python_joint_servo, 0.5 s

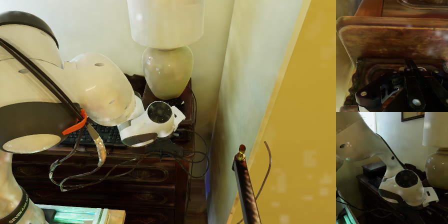R joints 70 -39 -128 -138 -1 177 -70, 419 377 40, -1 52 -85, -100 -4 -1, 0. Camera 479 -302 736, -5 78 -63, 100 7 0
arm.servo_j([1.215, -0.676, -2.236, -2.408, -0.015, 3.081, -1.213])
arm.gripper.move(0.000)

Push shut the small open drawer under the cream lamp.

arm.servo_j([1.236, -0.671, -2.235, -2.397, 0.017, 3.082, -1.194])
